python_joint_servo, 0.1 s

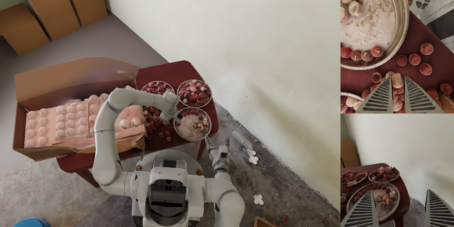R joints -142 5 9 -166 5 -24 6, 360 -268 202, 94 -2 -35, -3 -100 0, 119. L joints -35 14 125 -95 -34 40 -51, 507 39 67, 10 8 -99, -88 48 -5, 26. Camera -152 -1 1328, 50 1 -87, 7 -100 2
right.servo_j([-2.482, 0.086, 0.152, -2.893, 0.088, -0.415, 0.106])
right.gripper.move(0.119)
left.servo_j([-0.611, 0.250, 2.179, -1.658, -0.594, 0.707, -0.889])
left.gripper.move(0.026)

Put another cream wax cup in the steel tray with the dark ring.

left.servo_j([-0.601, 0.294, 2.080, -1.672, -0.694, 0.807, -0.821])
left.gripper.move(0.022)
